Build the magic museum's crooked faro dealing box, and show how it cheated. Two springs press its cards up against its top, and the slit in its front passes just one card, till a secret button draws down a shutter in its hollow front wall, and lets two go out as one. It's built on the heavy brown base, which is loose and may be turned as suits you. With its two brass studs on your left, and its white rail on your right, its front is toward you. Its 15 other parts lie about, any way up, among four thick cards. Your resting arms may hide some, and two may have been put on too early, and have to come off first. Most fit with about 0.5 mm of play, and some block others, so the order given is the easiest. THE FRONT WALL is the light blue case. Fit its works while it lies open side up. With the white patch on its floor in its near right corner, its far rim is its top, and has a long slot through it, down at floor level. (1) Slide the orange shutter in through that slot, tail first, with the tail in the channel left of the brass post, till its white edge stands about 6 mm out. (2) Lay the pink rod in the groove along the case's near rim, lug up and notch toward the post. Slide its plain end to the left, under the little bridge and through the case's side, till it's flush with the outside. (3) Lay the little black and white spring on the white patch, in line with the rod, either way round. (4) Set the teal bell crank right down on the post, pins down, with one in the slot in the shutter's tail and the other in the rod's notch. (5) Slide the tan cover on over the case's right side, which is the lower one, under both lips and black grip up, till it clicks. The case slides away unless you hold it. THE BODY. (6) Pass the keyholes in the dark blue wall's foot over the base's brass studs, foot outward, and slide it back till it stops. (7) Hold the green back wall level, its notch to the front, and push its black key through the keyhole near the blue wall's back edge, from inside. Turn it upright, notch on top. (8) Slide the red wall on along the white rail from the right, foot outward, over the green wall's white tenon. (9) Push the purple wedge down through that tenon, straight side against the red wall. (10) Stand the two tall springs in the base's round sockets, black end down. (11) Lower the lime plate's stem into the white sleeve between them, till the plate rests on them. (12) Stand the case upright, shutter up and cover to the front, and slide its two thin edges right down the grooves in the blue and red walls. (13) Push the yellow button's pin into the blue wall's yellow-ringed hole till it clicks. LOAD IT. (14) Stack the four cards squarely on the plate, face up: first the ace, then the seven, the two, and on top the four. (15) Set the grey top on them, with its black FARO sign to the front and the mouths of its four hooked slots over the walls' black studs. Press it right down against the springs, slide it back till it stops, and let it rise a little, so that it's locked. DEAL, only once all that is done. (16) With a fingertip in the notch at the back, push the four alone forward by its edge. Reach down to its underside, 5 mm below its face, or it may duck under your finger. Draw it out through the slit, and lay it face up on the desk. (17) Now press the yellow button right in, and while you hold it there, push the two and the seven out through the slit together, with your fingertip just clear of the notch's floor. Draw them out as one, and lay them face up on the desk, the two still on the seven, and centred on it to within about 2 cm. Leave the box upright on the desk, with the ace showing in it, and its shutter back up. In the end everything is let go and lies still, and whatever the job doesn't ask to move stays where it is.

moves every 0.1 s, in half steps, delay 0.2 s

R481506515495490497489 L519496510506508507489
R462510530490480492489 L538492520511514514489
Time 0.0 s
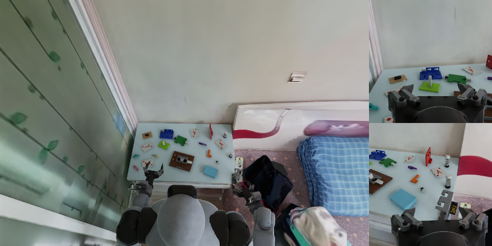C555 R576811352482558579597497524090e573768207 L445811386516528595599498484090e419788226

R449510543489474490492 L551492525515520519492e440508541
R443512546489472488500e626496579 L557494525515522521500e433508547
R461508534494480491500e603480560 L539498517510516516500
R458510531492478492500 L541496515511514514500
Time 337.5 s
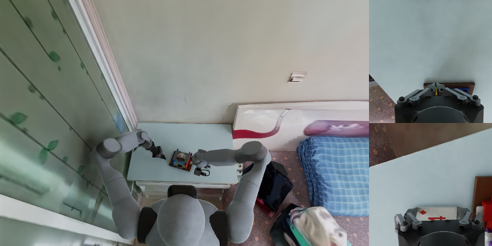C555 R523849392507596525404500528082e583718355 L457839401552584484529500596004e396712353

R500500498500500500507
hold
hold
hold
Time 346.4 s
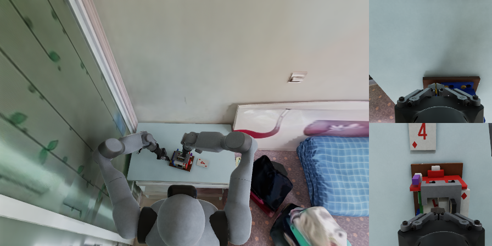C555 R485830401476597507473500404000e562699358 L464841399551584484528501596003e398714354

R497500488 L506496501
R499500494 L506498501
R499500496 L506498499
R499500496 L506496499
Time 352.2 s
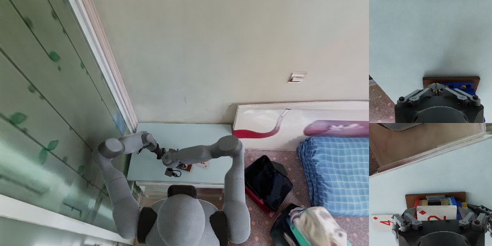C555 R481830386508596528404499530089e554717363 L464841399551584484528501596003e398714354

R501502504500500502479e508510500 L506498499
R501502504500500502485e508508500 L506498499
R500502502500500500487 L506496499
R500500502500500500487 L506496499
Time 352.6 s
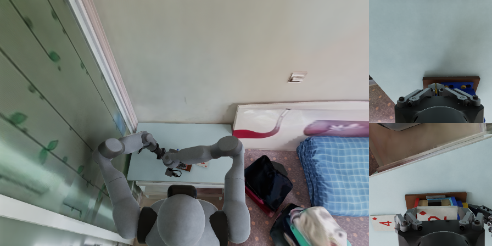C555 R482831386508596528405499530082e554718363 L464841399551584484528501596003e398714354

R500500502500500500487 L506498499
L506498499
L506498499
L506496499
L506496499
L506498499
L506498499
L506498499
L506496499
R501500496500498500490 L506496499
R499500488 L506498499
R498498482498496500490 L506498499
R495498481 L506498499
R495500479 L506496499
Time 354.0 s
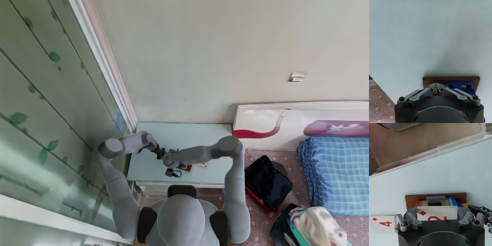C555 R481831385508596528404499528082e554718363 L464841399551584484528501596003e398714354

R494500475 L506496499
R491500469 L506498499
R490500467e500512500 L506498499
R490500465e500512500 L506498499
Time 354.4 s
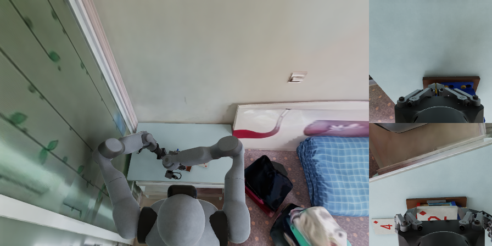C555 R481831382507596528404499528082e554718363 L464841399551584484528501596003e398714354

R490498467 L506498499
R493498463 L506498499
R498498457 L506496499
R522500456 L506496499
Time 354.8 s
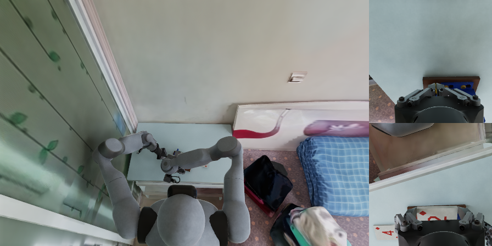C555 R479831375507596528404499528082e554719363 L464841399551584484528501596003e398714354

R546500458498498500490 L506498499
R565504470 L506498499
R569506479 L506498499
R564508483 L506498499
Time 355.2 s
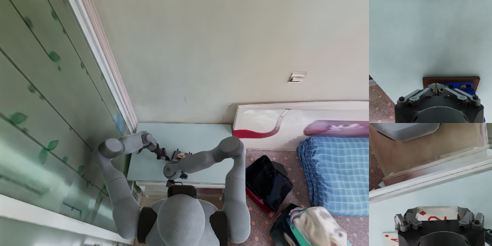C555 R486831367507596527404499528082e559719362 L464841399551584484528501596003e398714354

R563512489 L506498499502500500540
R567516496 L506496499502500500540
R567516498 L508496498500500498530
R563520507 L499498502500500500511
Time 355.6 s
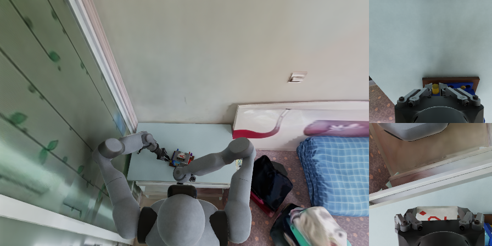C555 R500834365507596527404499528082e570718359 L466841398552584485529500596033e398713354

R562526518500498498490 L497500503
R554524518
R540528519e538520485
R529532520e530526487
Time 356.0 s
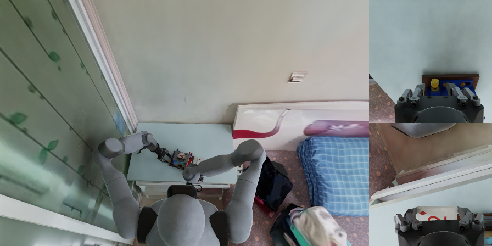C555 R512839367507596526404500527082e580719356 L466841399552584485528500596043e398713354

R524528513
R513520509 L486498503
R508520506 L477496506
R507516502 L475496508
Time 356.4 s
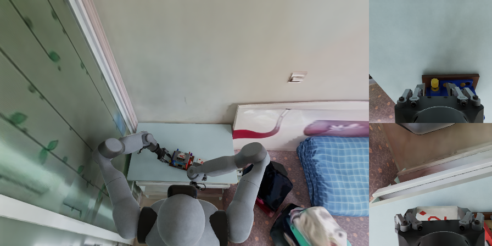C555 R516844371507596527404500527082e584722354 L465841399552584484529500596043e397713354

R504510501 L479498507
R500508502 L483498506
R500508502 L483498506
R500506500e509514496 L483498506
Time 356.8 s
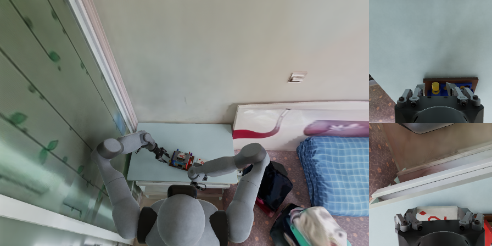C555 R517847371507596527404500527082e584724354 L461840400552584485529500596043e396713353

R500504498e509516496 L483496506
R501504498 L489498505
R500504502 L495500503
R500506502 L496500501
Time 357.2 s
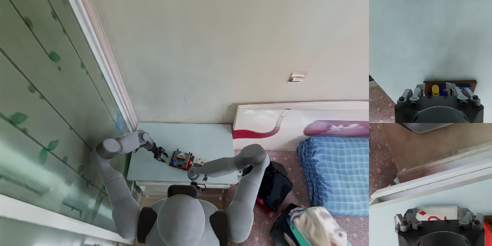C555 R516848371507596527404500527082e584726354 L459839400552584485529500596043e396713353

hold
hold
hold
hold
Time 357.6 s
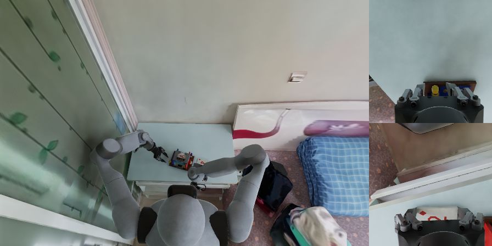C555 R517849371507596527404500527082e584726354 L459840401552584485529500596043e395713353

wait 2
R500500500498500500514
R500500500498500500509
R500498502500500500507
R502498500
hold
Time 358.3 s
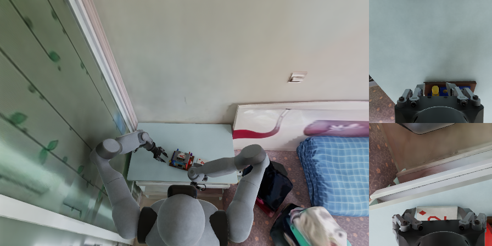C555 R516849371507596526404500527089e584726354 L459840401552584485529500596044e395713353

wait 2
R500486498
R498472492
R508444492
R519426493
